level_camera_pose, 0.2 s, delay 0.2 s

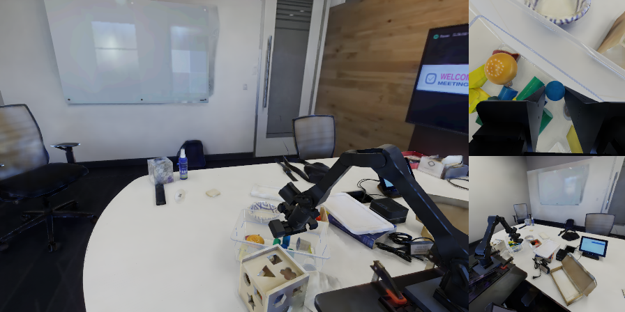R 232 609 777, -15 90 40, 93 0 36, 24. Camera 671, 1 35 94, 100 -4 0
R558652444485590540593500536024

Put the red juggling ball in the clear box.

R558653444485590540593500536042
